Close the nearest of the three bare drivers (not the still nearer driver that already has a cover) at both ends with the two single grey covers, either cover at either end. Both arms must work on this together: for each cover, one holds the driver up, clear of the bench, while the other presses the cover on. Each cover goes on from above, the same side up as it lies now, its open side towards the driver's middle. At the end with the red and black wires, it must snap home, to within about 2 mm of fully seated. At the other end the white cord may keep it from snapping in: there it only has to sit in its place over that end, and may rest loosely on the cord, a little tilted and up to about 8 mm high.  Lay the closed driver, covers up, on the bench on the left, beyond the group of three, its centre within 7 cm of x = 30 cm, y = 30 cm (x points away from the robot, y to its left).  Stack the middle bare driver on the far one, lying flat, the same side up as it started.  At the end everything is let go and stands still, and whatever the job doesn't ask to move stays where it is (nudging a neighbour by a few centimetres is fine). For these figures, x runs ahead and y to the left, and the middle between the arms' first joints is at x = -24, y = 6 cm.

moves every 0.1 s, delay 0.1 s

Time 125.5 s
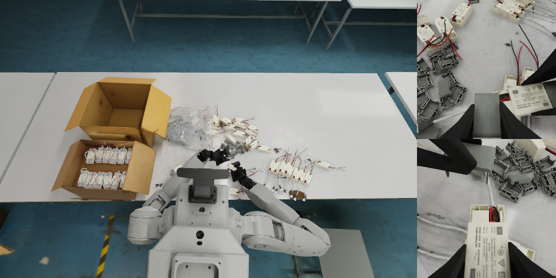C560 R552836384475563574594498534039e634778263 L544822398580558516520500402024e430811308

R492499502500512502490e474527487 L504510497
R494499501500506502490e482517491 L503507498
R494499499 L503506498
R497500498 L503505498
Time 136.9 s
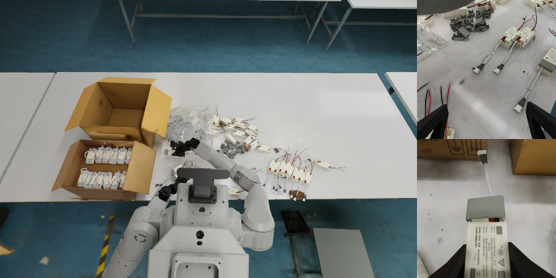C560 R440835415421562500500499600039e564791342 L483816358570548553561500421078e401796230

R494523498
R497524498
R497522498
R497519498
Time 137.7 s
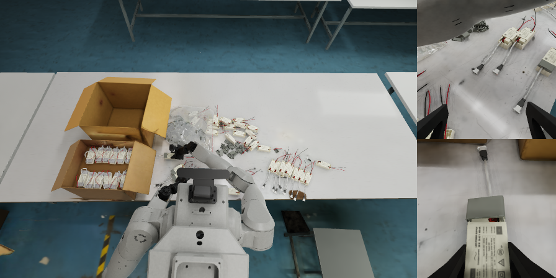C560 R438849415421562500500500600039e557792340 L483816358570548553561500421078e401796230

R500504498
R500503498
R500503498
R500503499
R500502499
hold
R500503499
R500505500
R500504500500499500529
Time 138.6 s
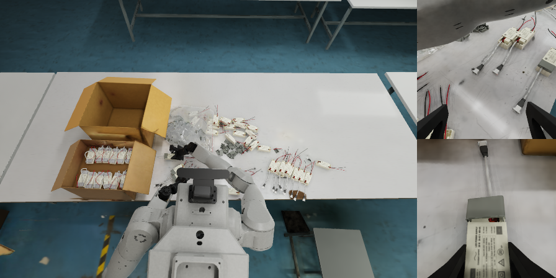C560 R438850415422562500500500600039e556793340 L483816358570548553561500421078e401796230

R500502500500499500529
R500500500500500500526
R500501499500500500507
hold
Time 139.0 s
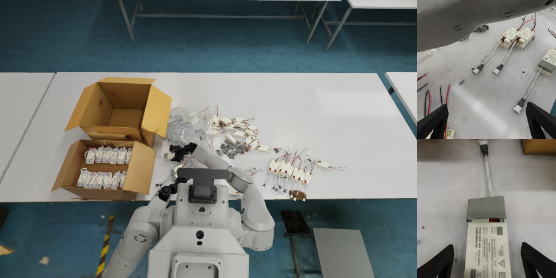C560 R437851414421562500500500600066e556793340 L483816358570548553561500421078e401796230

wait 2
R502490500
R503479500
R507460500
R513447502
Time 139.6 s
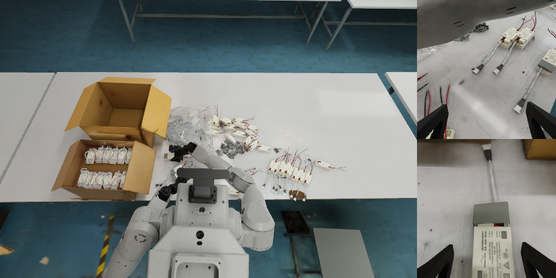C560 R437847413422562499499500600066e558792340 L483816358570548553561500421078e401796230

R532454500500501499500
R548469496501501497500
R562491491500501495500
R566503488499501494500
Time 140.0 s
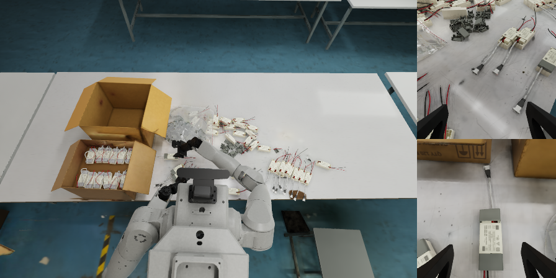C560 R448828412422563500499498600066e573790340 L483816358570548553561500421078e401796230

R566505486499501494500e552500479
R565503486499501494500e550498477
R562501486500501495500
R562501485500501494500
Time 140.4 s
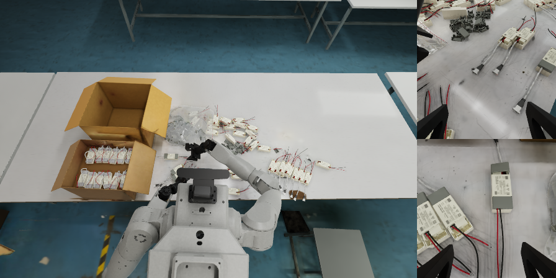C560 R472829406427568500500500600066e593789333 L483816358570548553561500421078e401796230

R564501487500501494500
R565501487500501494500
R565500488500501494500
R564500486500501495500
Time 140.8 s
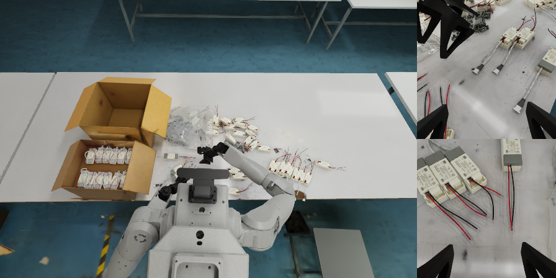C560 R495829399433574500500500600066e611783324 L483816358570548553561500421078e401796230

R563499486500501495500e542482470
R564500486500501494500e540481469
R562502484500501494500
R562502484500500495500
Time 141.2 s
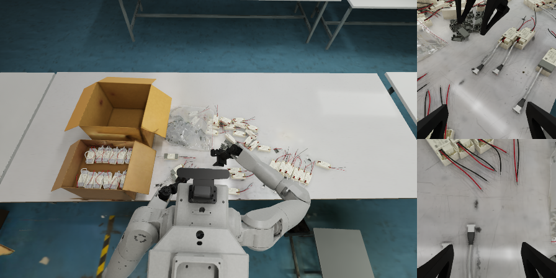C560 R519827394438578501502500600066e626776314 L483816358570548553561500421078e401796230

R560502484500500496500
R558502486500501496500
R552503487500501498492
R547504486499501499492
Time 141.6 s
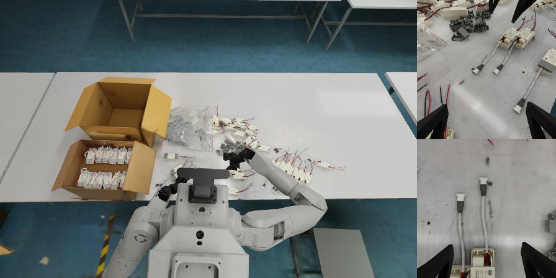C560 R541828388442581502501499600065e639765303 L483816358570548553561500421078e401796230

R542505487499501499490
R539505488499500499495
R534504490500500499494e513486481
R532504491e511487482
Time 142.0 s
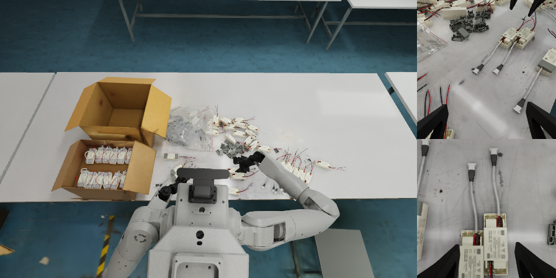C560 R556829383442582501501499600053e646757295 L483816358570548553561500421078e401796230

R526511489499501500495
R522517488
R513520492
R506521495
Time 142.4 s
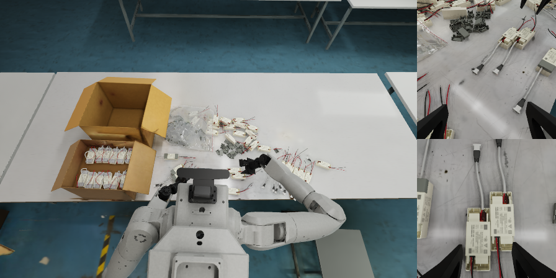C560 R565832380442582502501499600048e648754290 L483816358570548553561500421078e401796230

R501519496
R499518497
R500516497
R500516498
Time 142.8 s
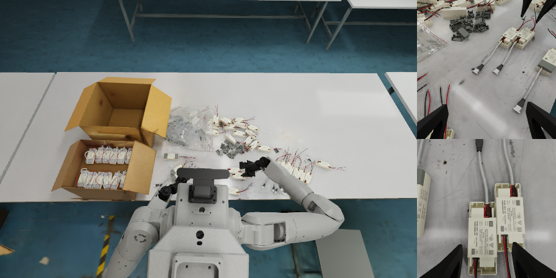C560 R565839378442581502502499600048e648756289 L483816358570548553561500421078e401796230

R500510498
R500504499
hold
hold
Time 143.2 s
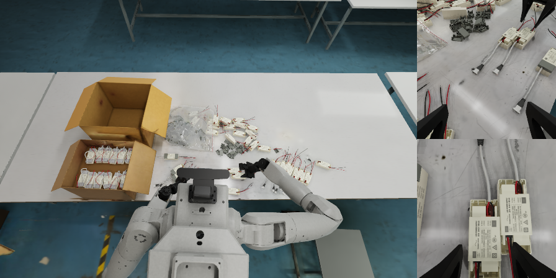C560 R565842377442581501502500600048e647757289 L483816358570548553561500421078e401796230

hold
R506498499
R511497498
R511498497
R507502498
R502505499
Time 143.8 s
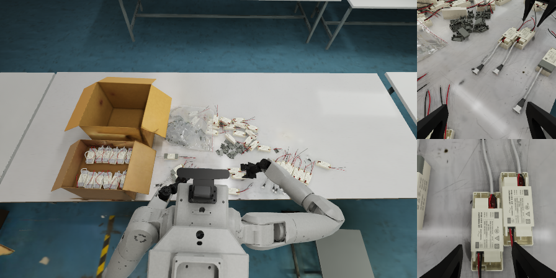C560 R568842376442582501501499600048e648756288 L483816358570548553561500421078e401796230

R500507499
R499508498
R499508498
R499507498
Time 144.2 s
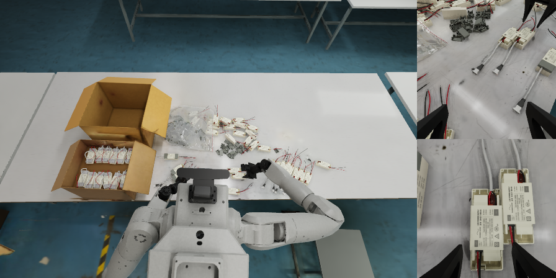C560 R568844377442581502502499600048e648756288 L483816358570548553561500421078e401796230

R500505499
R500502499
hold
hold
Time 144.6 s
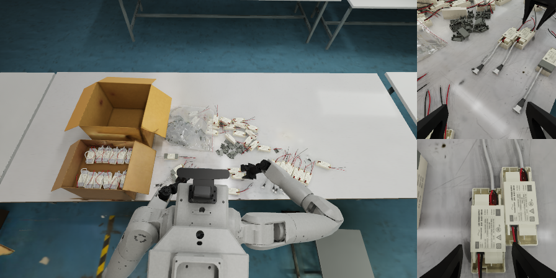C560 R568845376442581502502499600048e647757288 L483816358570548553561500421078e401796230

R500501500
R500501499
R499505499
R499508499
R499509498
R499508498
R500505499
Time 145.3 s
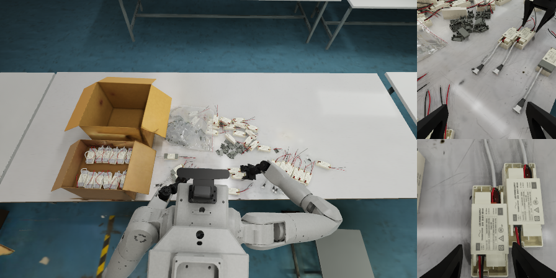C560 R568848376442581502502499600048e647758288 L483816358570548553561500421078e401796230

R500506500
R499506500
R499505500
R499502499
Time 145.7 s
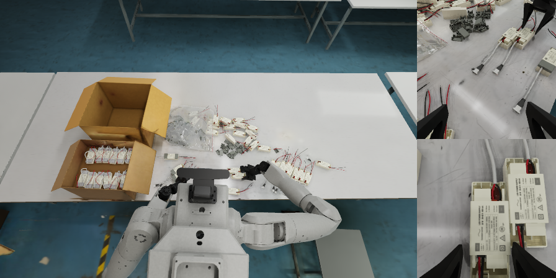C560 R568850376442581502502499600048e646759288 L483816358570548553561500421078e401796230

hold
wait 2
R500502499500499499494
R500504498500499499494
R500503499500500500460
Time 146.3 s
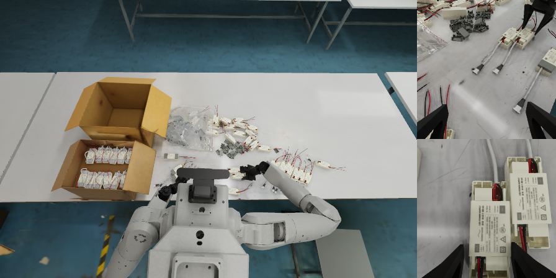C560 R568851375442582501501499600044e646760288 L483816358570548553561500421078e401796230

R499502500500500501460
R500501500500500500461
R500501500499501500461
R500501500499501500461
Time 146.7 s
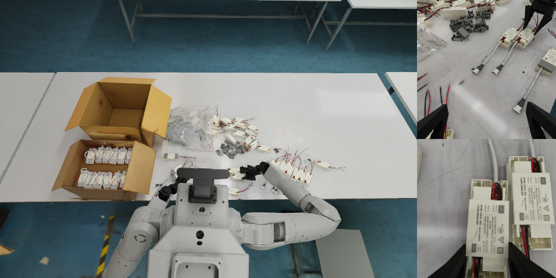C560 R568851375442581501501499600039e646759288 L483816358570548553561500421078e401796230

R499477501
R498454503
R491462513
R488480527503499500490
R484496526
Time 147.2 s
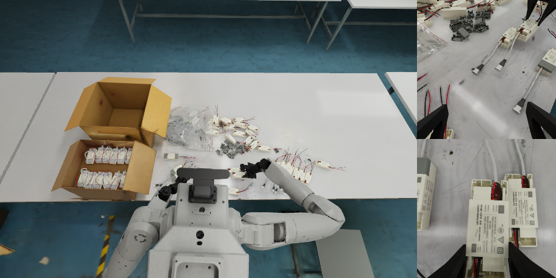C560 R567841378443582501501500600039e647756289 L483816358570548553561500421078e401796230

R482500516
R487500512
R492498511
R496500508
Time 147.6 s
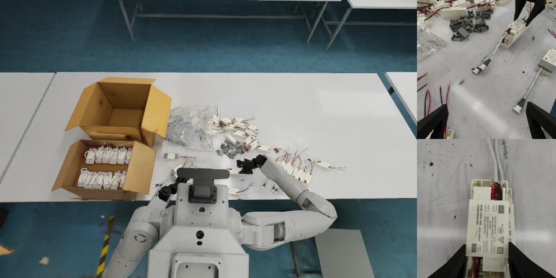C560 R561842383442582500501500600039e644762294 L483816358570548553561500421078e401796230

R498502505
R499505503
R498505503
R497505503
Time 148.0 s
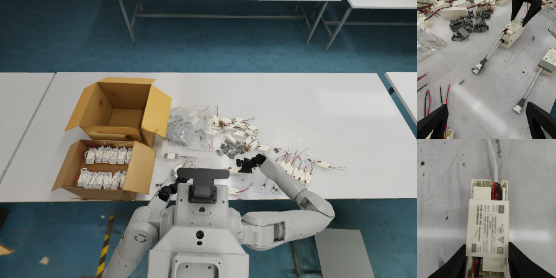C560 R561843386443582501501500600039e642763295 L483816358570548553561500421078e401796230

R498505502
R498503501
R499502501e497505499
hold
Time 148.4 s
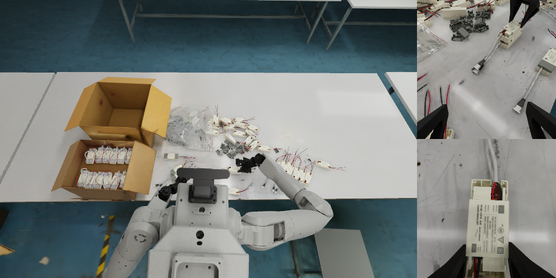C560 R561844386442581501501499600039e641765296 L483816358570548553561500421078e401796230

R500504498
hold
hold
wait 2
R500501499499500500523
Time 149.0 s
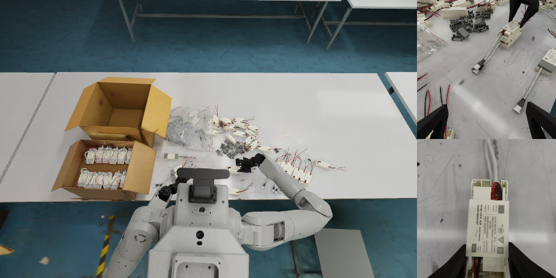C560 R560844387442581501501499600039e641766295 L483816358570548553561500421078e401796230

R500501499500500500523
R500501499500500500521
R499498500
R499496501
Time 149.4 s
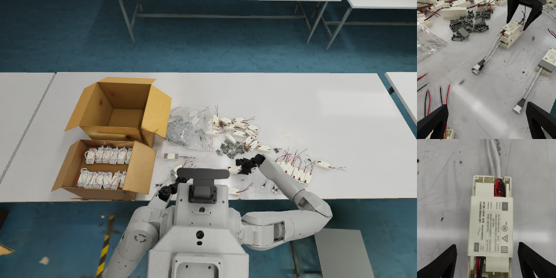C560 R561846386442582501501499600060e641765295 L483816358570548553561500421078e401796230

R499497501
R500498501
R507477501500500500510
R515457500500500500510
R522443502500500500515
R526442505501500499510
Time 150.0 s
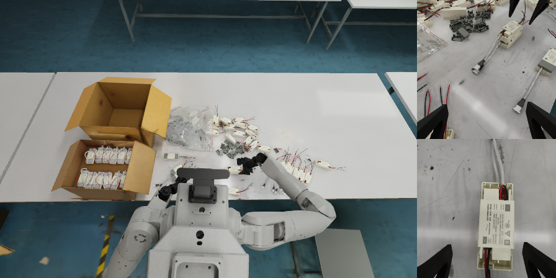C560 R563836385442581500500501600071e644761294 L483816358570548553561500421078e401796230

R515467502501500499506
R505489500
R498502497
R497503496
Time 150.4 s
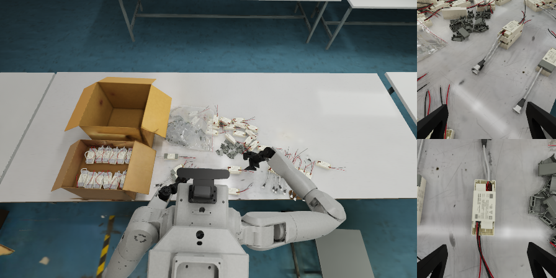C560 R569823387443582502501498600078e648753292 L483816358570548553561500421078e401796230

hold
hold
hold
hold
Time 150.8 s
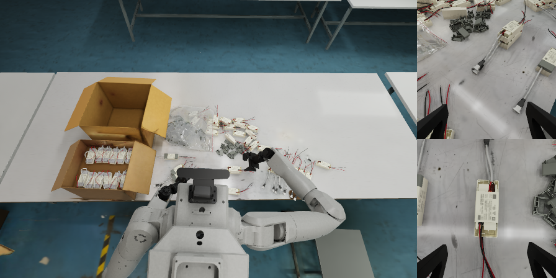C560 R569824387443582501501499600078e648753292 L483816358570548553561500421078e401796230

hold
hold
hold
hold
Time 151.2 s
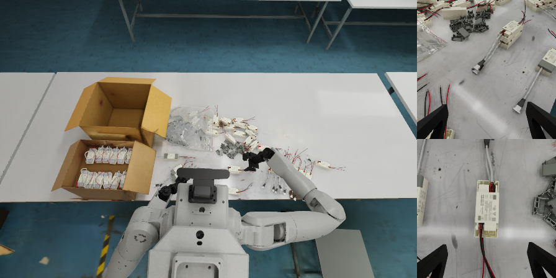C560 R569824387443582501501499600078e648753292 L483816358570548553561500421078e401796230

hold
hold
hold
hold
